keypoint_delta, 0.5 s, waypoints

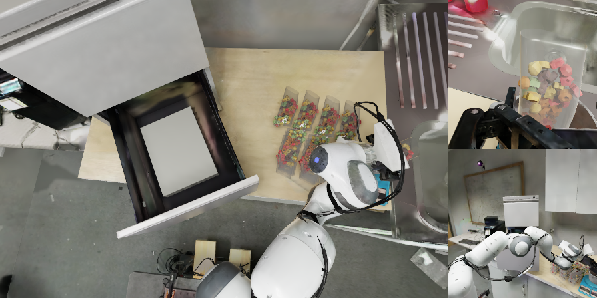R 460 817 171, 85 52 12, 15 -1 -99, 88. Camera 952, -11 96 25, 99 11 0

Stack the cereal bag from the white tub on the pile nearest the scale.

R515510507496498506500502506
